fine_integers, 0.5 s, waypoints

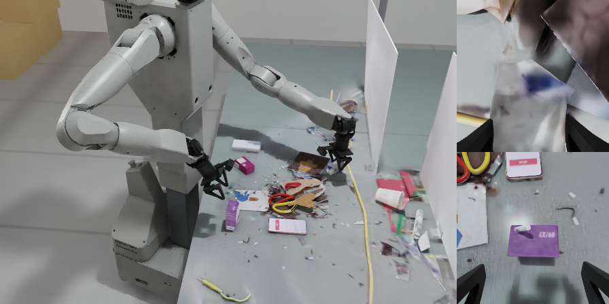R 362 -273 171, 56 15 -81, 27 -96 1, 81. L 689 202 83, -3 -2 -100, -66 75 0, 55. Base. Head 0 57. Camera 986 -1529 1310, -36 74 -56, 90 43 0
36191,-27259,17077,-28935,-3995,-9289,8085,68911,20243,8297,11042,-29035,200,5518,0,0,0,7,9927

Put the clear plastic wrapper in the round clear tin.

36186,-27258,17074,-28921,-4020,-9288,8106,54858,7082,8461,14427,-27341,175,4135,0,-1,4,0,9920
